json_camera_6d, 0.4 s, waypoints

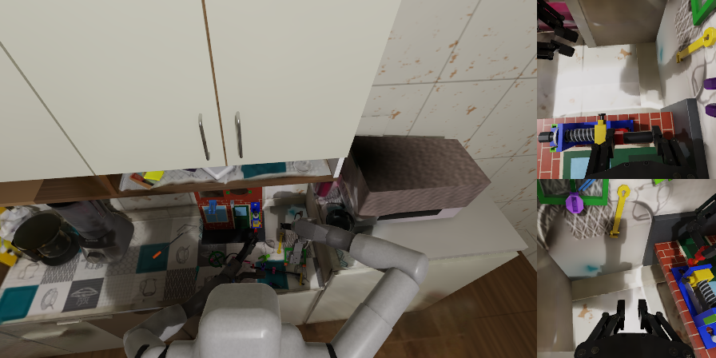R 77 204 1196, -25 12 96, -97 -7 -24, 17. L -57 266 1251, 55 -65 53, 0 63 78, 47. Camera 1231, 2 -63 -77
{"right": {"position": [0.077, 0.204, 1.196], "rotation": [-0.036, 0.990, -0.137, -0.968, -0.068, -0.241], "gripper": 0.017}, "left": {"position": [-0.057, 0.266, 1.251], "rotation": [0.836, 0.429, -0.342, -0.005, 0.629, 0.777], "gripper": 0.047}}

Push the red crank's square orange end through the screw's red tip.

{"right": {"position": [0.078, 0.204, 1.195], "rotation": [-0.037, 0.990, -0.139, -0.968, -0.070, -0.241], "gripper": 0.017}, "left": {"position": [-0.058, 0.257, 1.257], "rotation": [0.841, 0.422, -0.339, -0.009, 0.636, 0.771], "gripper": 0.003}}
